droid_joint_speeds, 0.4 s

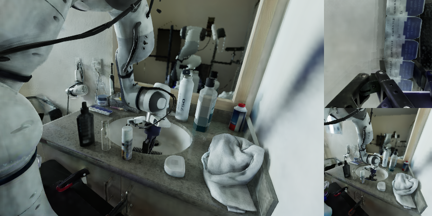R joints -1 30 0 -128 -4 139 74, 453 -16 -109, -31 -3 -95, 91 29 -31, 44. Camera -43 -355 389, 81 46 -38, 53 -85 10

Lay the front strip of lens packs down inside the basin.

[0.00, -0.16, 0.01, -0.05, 0.01, -0.11, -0.01, 0.33]
